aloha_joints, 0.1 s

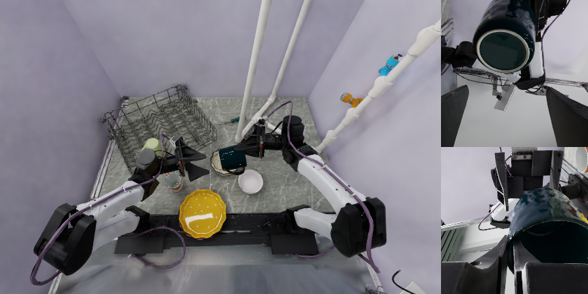R joints 14 68 43 3 -67 81, 215 -74 288, 13 98 -13, -20 -10 -98, 5. L joints -26 61 17 45 49 -103, 175 50 247, 25 -97 2, 18 7 98, 89. Camera -123 6 855, 52 -2 -86, -1 -100 2
[-0.456, 1.061, 0.298, 0.792, 0.860, -1.790, 1.00, 0.249, 1.183, 0.759, 0.057, -1.165, 1.419, 0.06]

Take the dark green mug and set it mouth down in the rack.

[-0.455, 1.082, 0.303, 0.829, 0.869, -1.806, 1.00, 0.254, 1.176, 0.761, 0.082, -1.185, 1.434, 0.00]
